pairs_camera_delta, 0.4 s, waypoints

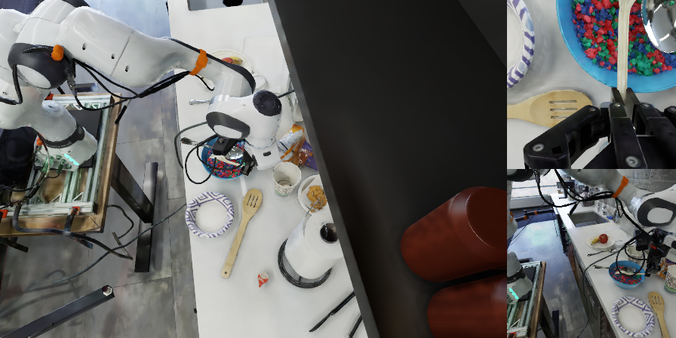R -14 -5 1035, -14 42 90, 39 -81 43, 9. Camera 1010, 1 -45 -89

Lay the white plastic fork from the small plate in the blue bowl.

position x=+8 y=+3 z=+7 rotation rx=+0.4 ry=+0.6 rz=-3.0 grip=+13
